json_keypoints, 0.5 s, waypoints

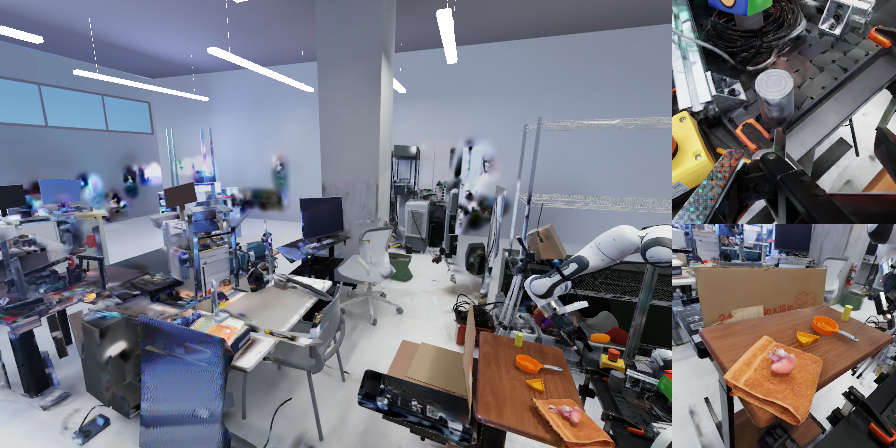R 379 -100 100, -61 49 -62, 63 77 -1, 66. Camera 747 1379 888, 46 -86 -22, -88 -47 0
{"arm": {"points": [452.7, -159.4, 174.0, 352.1, -133.4, 100.1, 406.7, -66.9, 99.3]}}

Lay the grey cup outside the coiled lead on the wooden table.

{"arm": {"points": [437.7, -178.2, 157.6, 326.5, -158.2, 98.3, 373.2, -85.7, 98.0]}}
